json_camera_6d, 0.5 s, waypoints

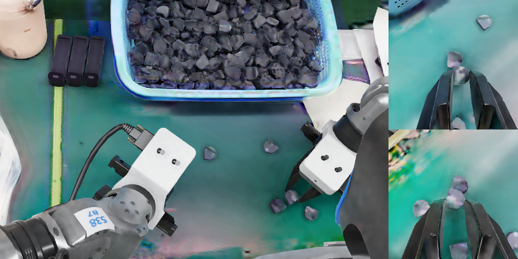R 138 82 744, -51 68 52, -74 -66 13, 17. L -43 61 716, 23 -22 95, 81 58 -6, 15. Camera 718, 18 -35 -92
{"right": {"position": [0.138, 0.082, 0.744], "rotation": [-0.431, 0.320, -0.843, -0.741, -0.659, 0.129], "gripper": 0.017}, "left": {"position": [-0.043, 0.061, 0.716], "rotation": [0.538, -0.782, -0.314, 0.812, 0.581, -0.058], "gripper": 0.015}}

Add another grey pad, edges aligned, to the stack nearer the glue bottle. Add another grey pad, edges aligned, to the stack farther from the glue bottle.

{"right": {"position": [0.135, 0.073, 0.743], "rotation": [-0.399, 0.345, -0.850, -0.764, -0.638, 0.100], "gripper": 0.011}, "left": {"position": [-0.045, 0.061, 0.714], "rotation": [0.442, -0.842, -0.310, 0.883, 0.470, -0.016], "gripper": 0.012}}
